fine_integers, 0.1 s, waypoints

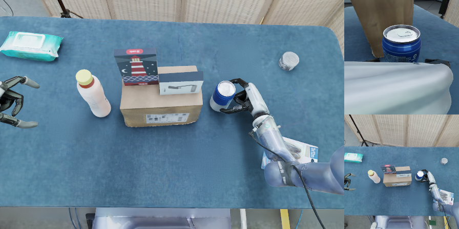R 505 -187 59, 22 91 -34, 97 -23 1, 86, tips -14 84 124, -24 157 131, -26 82 77, -42 82 68, -57 81 56. L 400 340 186, 18 -82 -53, 98 9 19, 87, tips 9 77 129, 23 154 139, 34 77 102, 40 80 69, 56 80 59. Camera 148 7 758, 38 -3 -92, 2 -100 4
50532,-18748,5948,-16596,-13200,-11658,8575,-1443,8363,12433,-2359,15702,13070,-2634,8205,7736,-4185,8203,6832,-5669,8092,5617,39955,33954,18566,15672,15554,-6478,8705,942,7728,12929,2293,15354,13899,3356,7727,10195,3975,8023,6919,5555,8033,5869

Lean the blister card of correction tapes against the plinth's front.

50361,-18694,5692,-16626,-13275,-11549,9248,-1443,8364,12432,-2360,15700,13071,-2630,8207,7725,-4185,8203,6831,-5668,8093,5614,39902,33935,18498,15683,15518,-6459,9159,933,7860,12861,2299,15299,13908,3356,7727,10195,3975,8023,6919,5554,8033,5867
